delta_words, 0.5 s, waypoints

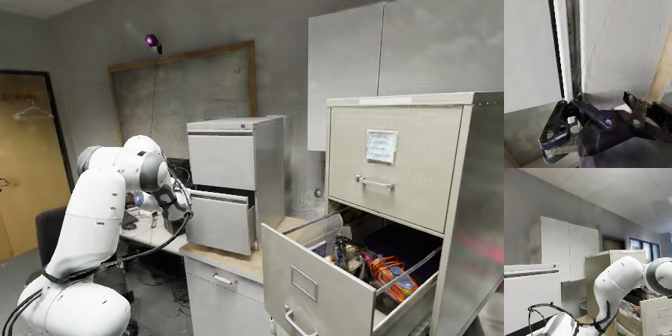R -340 498 1227, 37 44 82, -18 90 -40, 88. Camera 768, -1 25 97, 100 4 0

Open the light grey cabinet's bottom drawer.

R left 20 down 31 near 43 tipnear 3 tipleft 1
